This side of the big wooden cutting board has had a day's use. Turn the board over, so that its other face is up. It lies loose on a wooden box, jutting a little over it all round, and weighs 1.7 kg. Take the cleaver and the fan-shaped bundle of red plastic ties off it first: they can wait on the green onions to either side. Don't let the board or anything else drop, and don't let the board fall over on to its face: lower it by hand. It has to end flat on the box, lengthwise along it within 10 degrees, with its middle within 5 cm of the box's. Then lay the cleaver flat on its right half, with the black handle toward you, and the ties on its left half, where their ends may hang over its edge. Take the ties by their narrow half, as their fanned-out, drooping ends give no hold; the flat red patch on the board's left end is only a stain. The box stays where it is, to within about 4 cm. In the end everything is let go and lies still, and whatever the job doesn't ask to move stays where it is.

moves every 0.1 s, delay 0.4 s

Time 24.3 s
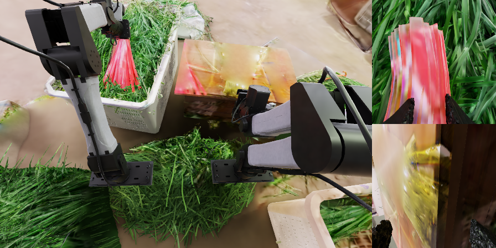C564 R562635346511556582494583444070 L432615422498571570600500503025

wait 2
R500503507500500500494
R500506514500500500494
R500504515
R501495522505500500500
R503489526507501499500
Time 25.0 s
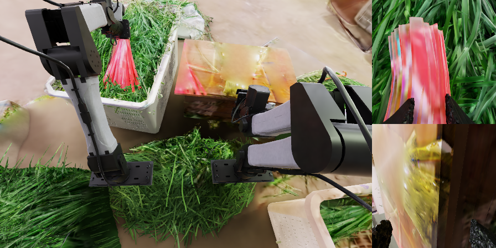C564 R562636347509556582494583444069 L432615422498571570600500503025

R503492526506501499500
R503492521506501500500
R502492518506501500500
R503493517505501500500
R503494518505501500500
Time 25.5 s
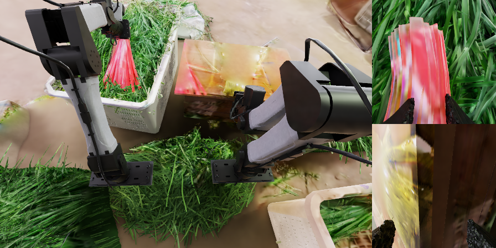C564 R561641349508560580494580440065 L432615422498571570600500503025

R503494519504501500500
R504495518504501500500
R504494515504501500500
R503494512504501500500
R503493509504501500500
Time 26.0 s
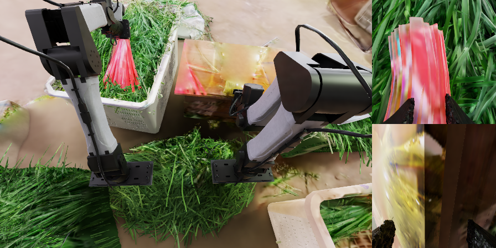C564 R561643353508559580494581441065 L432615422498571570600500503025

R503493509503502500500
R503494508503502500500
R503494508
R503495507
R502497505
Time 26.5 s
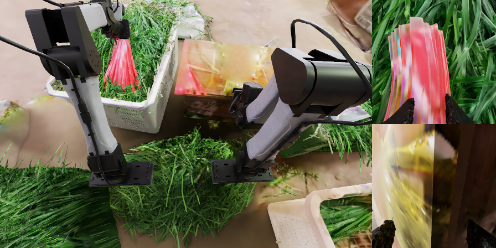C564 R561643355508558581495582442065 L432615422498571570600500503025

R502499502
hold
hold
hold
R501500499500500499460
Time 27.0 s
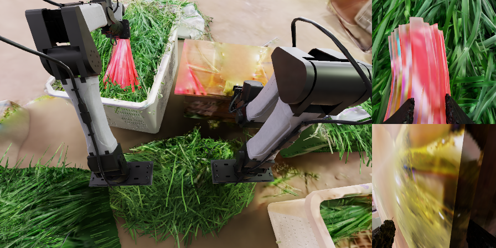C564 R561641357508556582494583444065 L432615422498571570600500503025

R501500499501500499460
R501500498500500499460
R501498499501500499463
R500497498500500499463
R500495497500500499463
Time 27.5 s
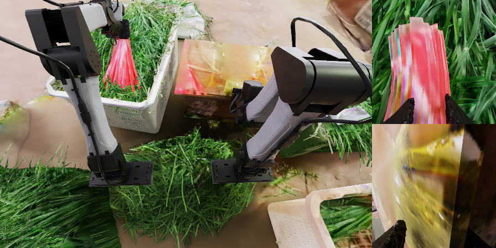C564 R561642357508556582494583444042 L432615422498571570600500503025

R501482499504500499490
R502470502508500498490
R502453507513500498490
R501440512518500497465
R502426517523500497467
R503414521527500496469
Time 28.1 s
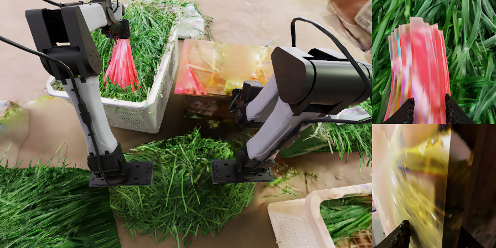C564 R561641356508556583494583445037 L432615422498571570600500503025

R503427520524500497472
R503423521525500497476
R502419522525500496479
R502425520523500497480
R502426517520500497481
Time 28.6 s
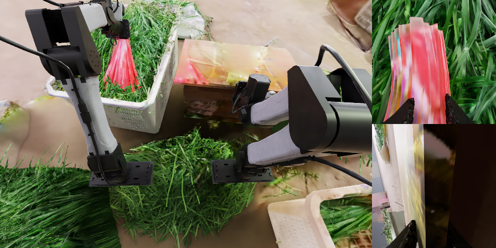C564 R561626358509544589494590456024 L432615422498571570600500503025

R502433512515500497484
R501424510510500498485
R500428509511500498485
R501419508510500498490
R501416508508500498490
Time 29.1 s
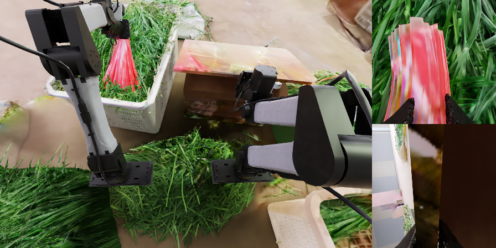C564 R562615361509535593495594465016 L432615422498571570600500503025

R502423507509500498490
R501419506508499498490
R501420504507499498490
R501425504508499498490
R501426503507499498490
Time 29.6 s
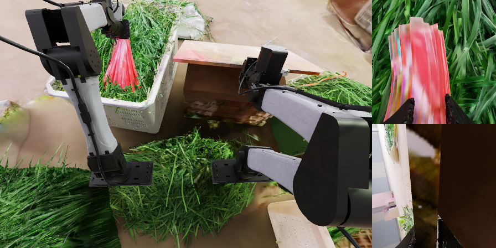C564 R562604363509544589494590456016 L432615422498571570600500503025

R501430500504499498490
R501431499500499498490
R501439498497498498490
R501447497494498499490
R501452495492498499490
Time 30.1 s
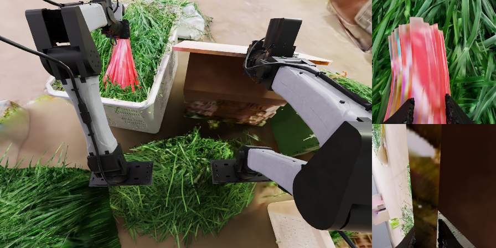C564 R562594364509554584492584447016 L432615422498571570600500503025

R501457491490498499490
R500462488489498499490
R500467486488497499490
R500470484488497499490
R499473482487497499490
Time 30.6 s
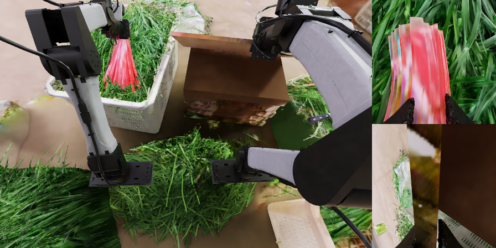C564 R562583364508567574490574433016 L432615422498571570600500503025

R500473484489497499490
R500473487491497499490
R500478485494497498490
R499482482497497498490
R499484479498497498490
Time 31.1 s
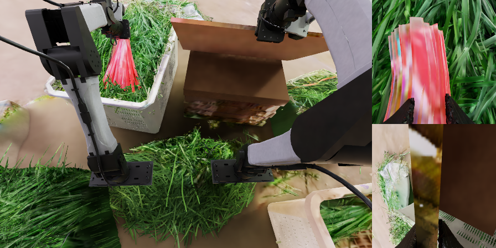C564 R562575366506578563488563423016 L432615422498571570600500503025

R499484479498497498490
R499484479498497498490
R499484479498497498490
R499486481499496498490
R499487485501497498490
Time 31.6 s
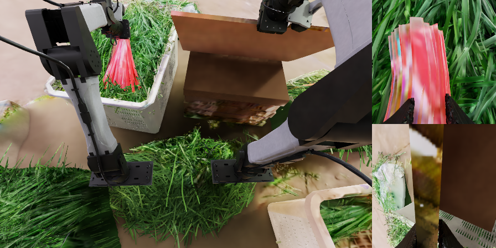C564 R562573368506581559488559420016 L432615422498571570600500503025

R499489489502497498490
R499489491502497498490
R499491495502498498490
R499493501503498498490
R500493506504498498490
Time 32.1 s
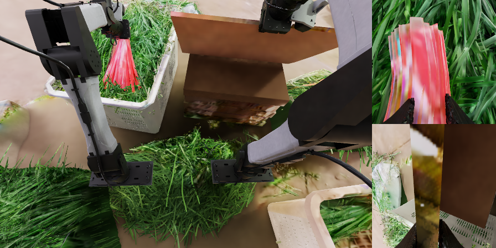C564 R562572364505583556488556418017 L432615422498571570600500503025

R501494507504499498490
R501494507504499498490
R501494507504499498490
R502494506504499498490
R502494506504499498490
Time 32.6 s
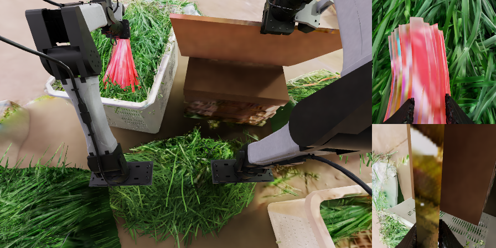C564 R562571361505584555489555417016 L432615422498571570600500503025

R502494506504499498490
R501495506504500499490
R501495506503500499490
R501496506503500500490
R501496505503500500490
R501496505503500500514
R500496505503500500508
R500497505502501501506
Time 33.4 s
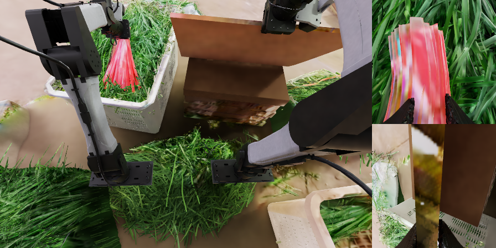C564 R562570361506583555491556417016 L432615422498571570600500503025

R500506506499504503500
R501515507496505504500
R500519505495505504500
R500518505495505504500
R500518505495504504500
R500518505495503503500
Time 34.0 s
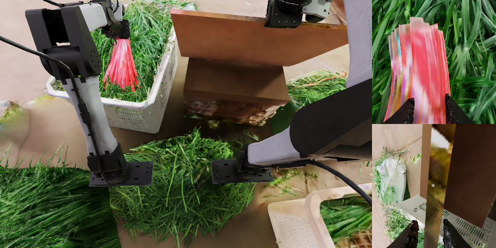C564 R562564361506579562497562421025 L432615422498571570600500503025

R501520506493505497500
R501519504492508492500
R501518502492508489500
R504515501492511486500
R506511501492514483500
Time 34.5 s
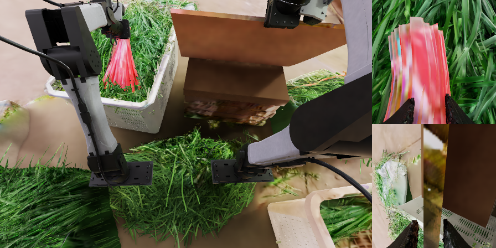C564 R563566363507579561491561421024 L432615422498571570600500503025

R508508501492516480500
R509503499493517478500
R511500495493517477500
R512499492492518476500
R512499489492514482500
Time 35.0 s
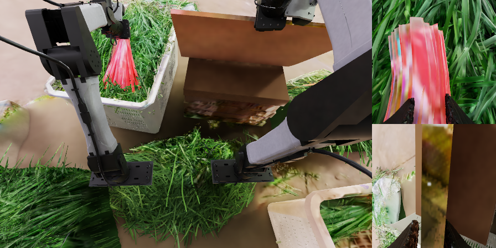C564 R561570366524581554492557418024 L432615422498571570600500503025

R511500486493510487500
R511502484493506492500
R511502483493504493500
R511502484492503493500
R511502484492503493500
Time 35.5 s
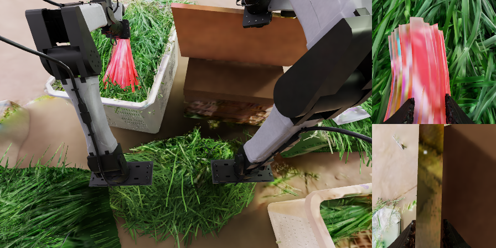C564 R561570370550573546491557419024 L432615422498571570600500503025

R511502484492503493500
R510500486494502494500
R508499489495501495500
R508498491497501496500
R507498493498501497500
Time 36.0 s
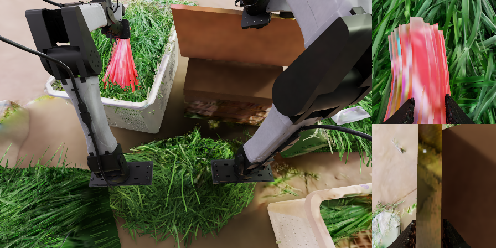C564 R561571369552573544490556418024 L432615422498571570600500503025

R505498495498501497500
R504498496
R503499497
R501499499
hold
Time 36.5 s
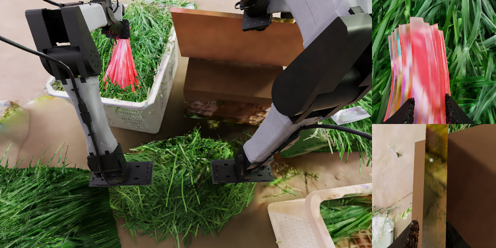C564 R562571366555573541491554416024 L432615422498571570600500503025

hold
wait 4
R500499501501500501476
R500499501501500501476
R499500501500499501485
R499500500499498500485
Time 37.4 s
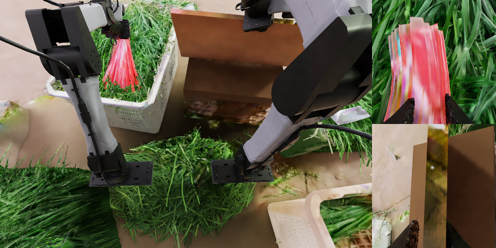C564 R563571365556573540492553415024 L432615422498571570600500503025

R499500500499498500485
R508480495501496498490
R517459490503494495490
R528441481505492493490
R536425473509491490490
R528430475512494490490
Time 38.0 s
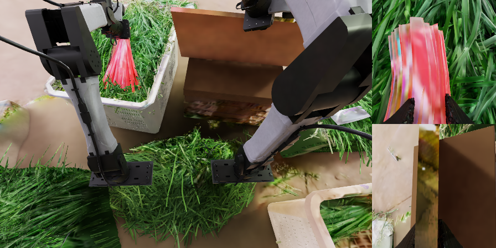C564 R563571366556572540491553416016 L432615422498571570600500503025

R520436478515497491490
R524422473521499490490
R519424479524499491490
R516426483525500492490
R511429487527502493490
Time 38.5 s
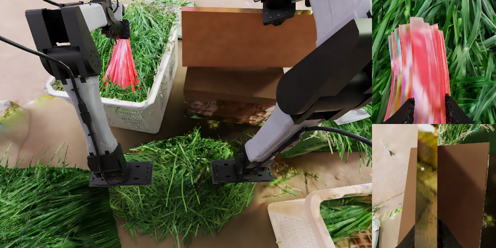C564 R571566362553576537500544410016 L432615422498571570600500503024

R520414482531502491490
R518415487533502492490
R516417489534503492490
R511420492536505493490
R506423497537506495490
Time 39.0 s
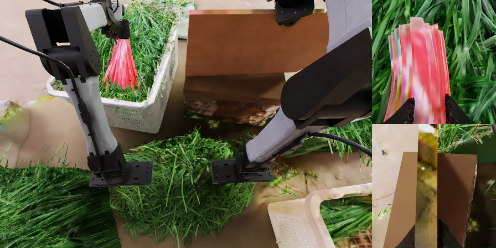C564 R576563357553577534506537407016 L432615422498571570600500503024

R505425502538506495490
R505425503539507496490
R515423495536503493490
R517429496534503494490
R524434492527499492490
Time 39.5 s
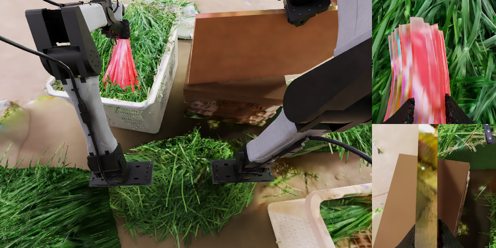C564 R579560353553578533511532406016 L432615422498571570600500503024

R529442493521497491490
R532452492514493490490
R531458490510489490490
R524461494509486491490
R522462496508482491490
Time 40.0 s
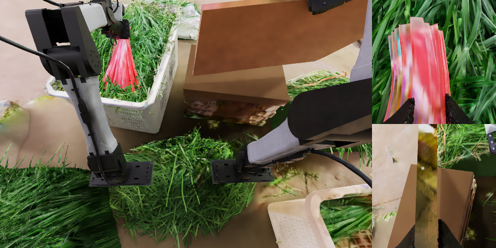C564 R583548345556572541513542410016 L432615422498571570600500503024

R522461500508479491490
R518462509512479491490
R523461517510478487490
R529461523508477483490
R535461533506476479490
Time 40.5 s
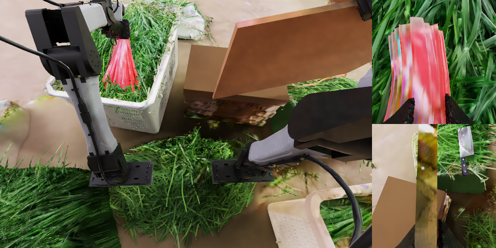C564 R598545331560574531519525405016 L432615422498571570600500503024

R540463542504477476490
R542467555503475474490
R536468559508479477490
R531467558514484481490
R534467560513484479490
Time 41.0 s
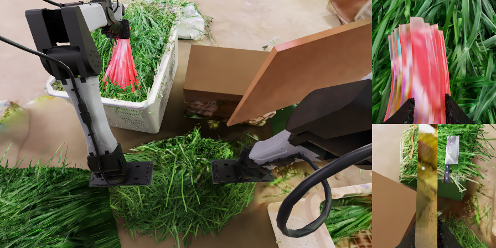C564 R607543322559576528533509406016 L432615422498571570600500503024

R535469564510481476490
R533471561510482478490
R534474565507480476490
R531475567506478475490
R528475562507480478490
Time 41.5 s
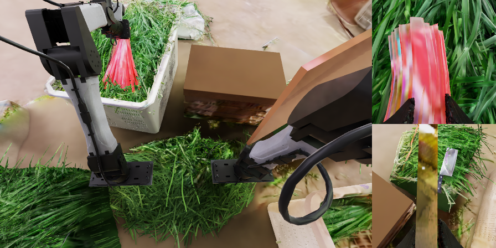C564 R611543325562573529547496412016 L432615422498571570600500503024

R525474564506478477490
R521471564505475476490
R517469565504471475490
R511467564503468475490
R507466563502466476490
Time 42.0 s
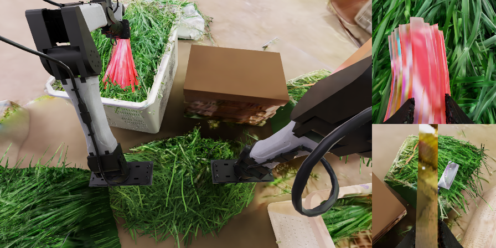C564 R616544332563570532561481423016 L432615422498571570600500503024

R501463558502465477490
R497459553502464478490
R491452547504463478490
R486447540504462478490
R482446536505461478490
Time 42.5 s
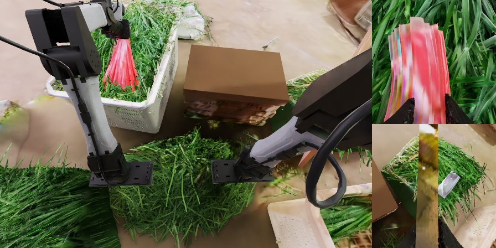C564 R616546339560571536575466444016 L432615422498571570600500503024

R479449535506461479490
R477454537507459479490
R475458540509458480490
R473458543512456481490
R470455545515455481490
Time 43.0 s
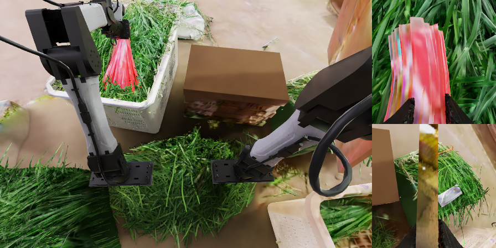C564 R609541342551573546586456474016 L432615422498571570600500503024

R468450545520454480490
R467446546523454480490
R476446545525461480490
R473443542528460480490
R469441540529459480490
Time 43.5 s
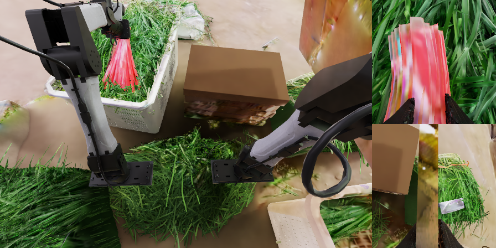C564 R599540341535577553589455507016 L432615422498571570600500503024

R473442538529463481490
R467441536531460481490
R472441534531466482490
R467440532533462481490
R471441533533466483490
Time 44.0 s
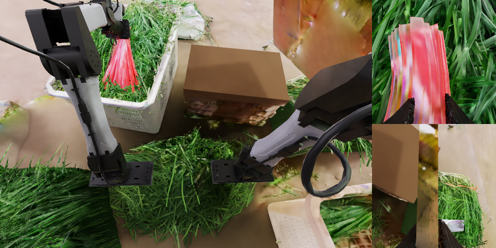C564 R592540344520577560584454530016 L432615422498571570600500503024

R465442534533461482490
R470444536533464484490
R465444537534460483490
R468444537534463485490
R462443536536459484490
